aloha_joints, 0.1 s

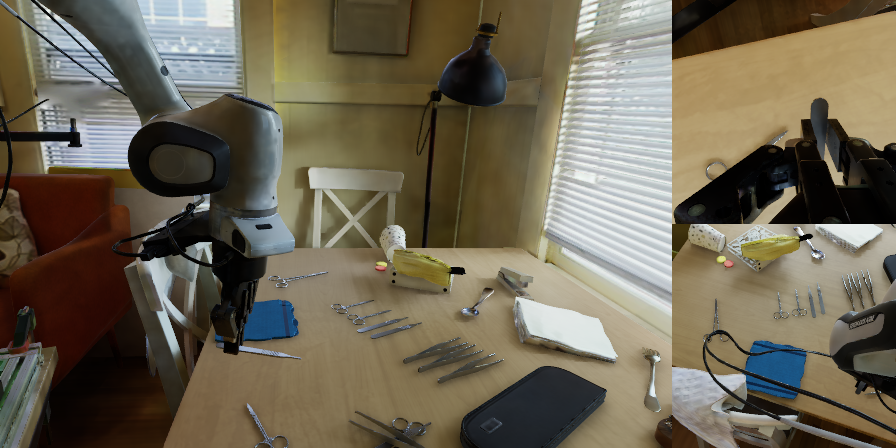R joints 7 -1 -13 -158 6 151 23, 368 -25 93, -8 8 -99, 54 84 2, 12. Camera 252 -579 432, 43 86 -27, 90 -44 3
[0.123, -0.023, -0.220, -2.752, 0.107, 2.633, 0.398, 0.14]

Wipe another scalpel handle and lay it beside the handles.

[0.167, 0.042, -0.175, -2.672, 0.194, 2.589, 0.591, 0.00]
